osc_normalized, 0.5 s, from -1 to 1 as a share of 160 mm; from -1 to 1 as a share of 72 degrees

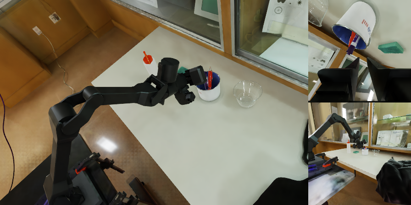R 619 11 124, 82 17 -54, -44 79 -42, 18. Camera 310 -403 704, 17 60 -78, 70 -63 -34

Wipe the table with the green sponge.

[0.152, 0.653, -0.258, -0.521, 0.109, 0.390, 0.60]
